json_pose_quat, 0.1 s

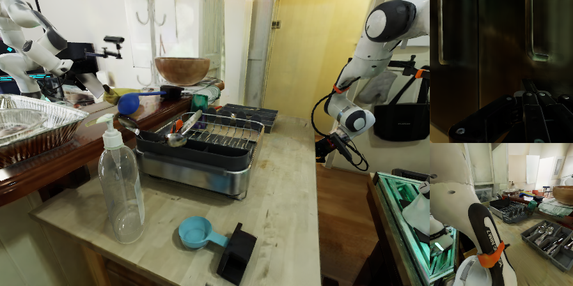R 339 -368 -134, 65 34 -68, 72 4 70, 0. Camera 383 616 387, 36 -82 -45, -91 -42 3
{"arm": {"position": [0.339, -0.368, -0.134], "rotation": [0.154, 0.588, 0.704, 0.366], "gripper": 0.000}}

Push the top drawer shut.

{"arm": {"position": [0.351, -0.365, -0.149], "rotation": [0.150, 0.590, 0.702, 0.369]}}
